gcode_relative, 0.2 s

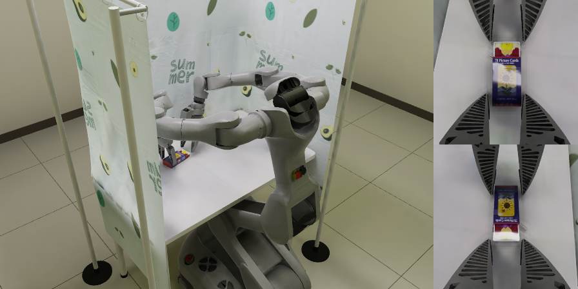R 577 22 37, -7 37 -93, 98 17 0, 61. L 556 155 34, 3 -14 -99, -99 -17 0, 70. Camera -849 1014 1237, 64 -53 -56, -64 -77 0

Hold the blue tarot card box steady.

T1 G91 G1 X-1.5 Y3.0 Z-5.1 A0.0 B0.2 C0.0 S61.3
T2 G91 G1 X-0.1 Y0.0 Z-0.1
